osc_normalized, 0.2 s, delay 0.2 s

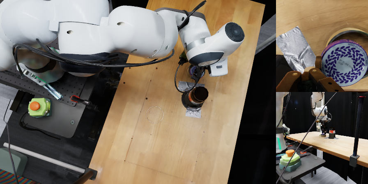R 636 231 45, -3 -6 -100, 26 96 -7, 66. Camera 492 -150 949, -8 20 -98, 93 37 0

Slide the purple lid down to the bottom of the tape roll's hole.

[0.000, 0.004, -0.031, 0.009, -0.007, -0.001, 0.42]
